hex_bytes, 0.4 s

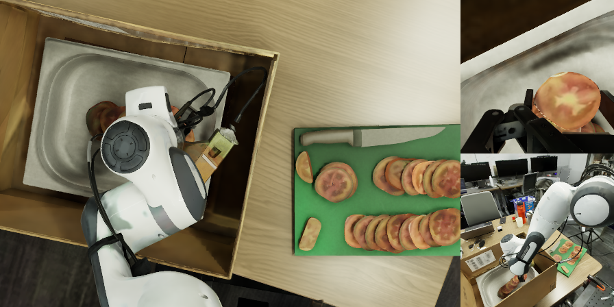R -167 1199 -123, 8 99 -8, -60 -2 -80, 68. Camera 1256, -6 99 -12, 100 6 0

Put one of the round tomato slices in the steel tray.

7F97FB83D8008087FF2EF
